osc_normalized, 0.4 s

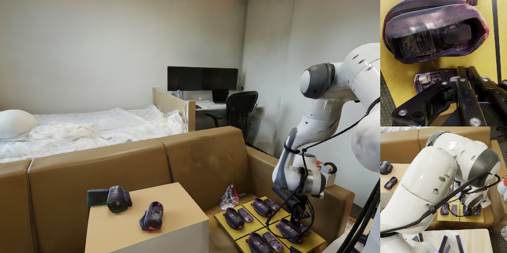R 345 -341 99, 0 0 -100, 94 -33 1, 7. Camera 1 467 776, 81 -52 -28, -54 -84 0

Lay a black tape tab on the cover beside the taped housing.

[0.001, 0.003, 0.001, 0.002, 0.005, -0.003, 0.30]
